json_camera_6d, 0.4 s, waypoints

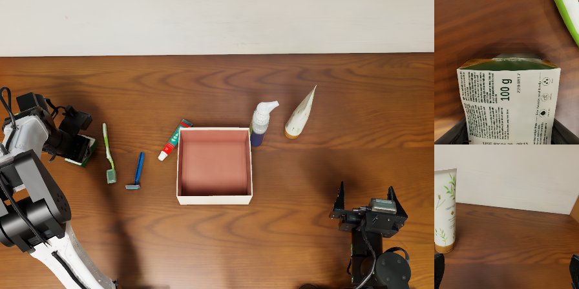R 320 99 679, 19 -88 44, 96 9 -25, 93. L -391 19 897, 5 23 97, 95 28 -12, 52. Camera 857, 1 -40 -92
{"right": {"position": [0.320, 0.099, 0.679], "rotation": [-0.180, -0.468, -0.865, 0.964, 0.090, -0.250], "gripper": 0.093}, "left": {"position": [-0.391, 0.019, 0.897], "rotation": [0.295, -0.934, 0.201, 0.954, 0.276, -0.118], "gripper": 0.052}}

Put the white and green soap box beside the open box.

{"right": {"position": [0.320, 0.099, 0.679], "rotation": [-0.180, -0.468, -0.865, 0.964, 0.090, -0.249], "gripper": 0.093}, "left": {"position": [-0.385, -0.007, 0.836], "rotation": [0.324, -0.926, 0.195, 0.944, 0.302, -0.133], "gripper": 0.012}}
